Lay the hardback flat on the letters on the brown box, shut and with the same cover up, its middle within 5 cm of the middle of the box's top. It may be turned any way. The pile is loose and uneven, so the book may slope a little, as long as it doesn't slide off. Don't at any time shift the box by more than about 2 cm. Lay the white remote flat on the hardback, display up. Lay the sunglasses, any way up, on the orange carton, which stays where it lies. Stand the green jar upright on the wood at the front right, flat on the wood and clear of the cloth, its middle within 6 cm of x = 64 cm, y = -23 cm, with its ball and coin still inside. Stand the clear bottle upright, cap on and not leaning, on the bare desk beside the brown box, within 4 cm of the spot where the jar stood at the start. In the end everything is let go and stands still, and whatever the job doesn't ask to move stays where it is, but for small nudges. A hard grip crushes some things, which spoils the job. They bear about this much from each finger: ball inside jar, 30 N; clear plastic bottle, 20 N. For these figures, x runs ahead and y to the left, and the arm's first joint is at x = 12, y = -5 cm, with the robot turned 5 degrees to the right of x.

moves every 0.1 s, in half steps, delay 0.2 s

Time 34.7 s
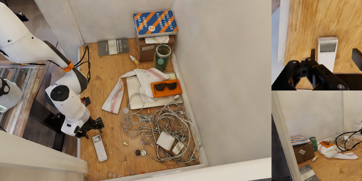C564 R447727296516595473593495537068e374587363

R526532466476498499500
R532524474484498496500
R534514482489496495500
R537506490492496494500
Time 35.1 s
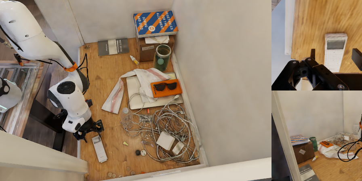C564 R445731292513591462593502536068e378594372

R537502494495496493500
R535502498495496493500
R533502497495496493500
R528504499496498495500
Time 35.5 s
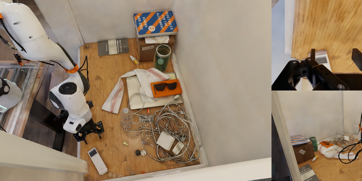C564 R447730292514591460593501537068e380596373

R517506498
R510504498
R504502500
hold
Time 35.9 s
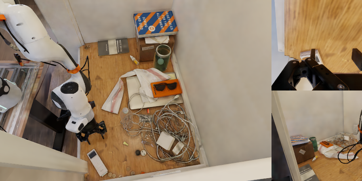C564 R450731291516590459593500537068e381597373

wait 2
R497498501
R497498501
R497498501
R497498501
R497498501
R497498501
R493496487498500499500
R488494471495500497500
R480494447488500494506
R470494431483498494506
